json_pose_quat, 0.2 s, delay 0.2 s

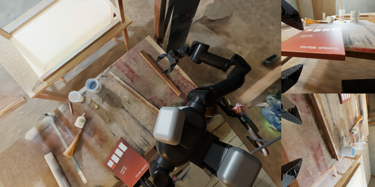R 310 -357 218, 44 63 -64, 82 -57 0, 92. L -47 466 42, 86 -10 -50, -50 6 -87, 92. Camera 241 13 1335, 7 -11 -99, -85 -53 0
{"right": {"position": [0.310, -0.357, 0.218], "rotation": [0.195, -0.804, -0.418, -0.374], "gripper": 0.092}, "left": {"position": [-0.047, 0.466, 0.042], "rotation": [0.332, -0.575, 0.647, -0.375], "gripper": 0.092}}

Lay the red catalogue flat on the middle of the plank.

{"right": {"position": [0.310, -0.357, 0.217]}, "left": {"position": [-0.022, 0.463, 0.026], "rotation": [0.332, -0.575, 0.648, -0.375]}}
